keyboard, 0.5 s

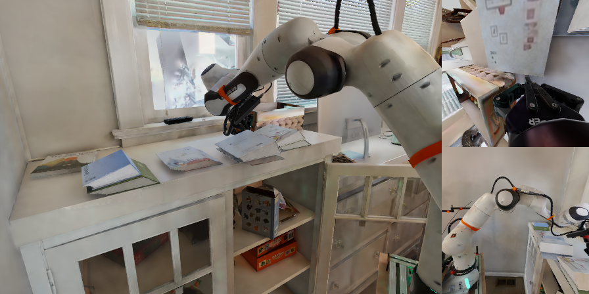R 114 256 1064, 47 81 34, -73 58 -38, 0. Camera 277, -1 27 96, 100 3 0

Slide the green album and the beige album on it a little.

> d55 s25 k1 q3 j1
